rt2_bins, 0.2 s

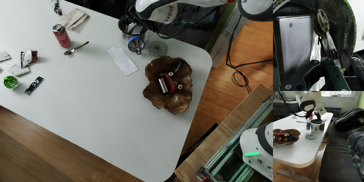R 834 -27 105, 55 26 -79, 68 41 61, 23. Camera 205 448 803, 35 -29 -89, -65 -76 -1

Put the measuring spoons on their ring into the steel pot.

0 128 128 128 128 128 128 190
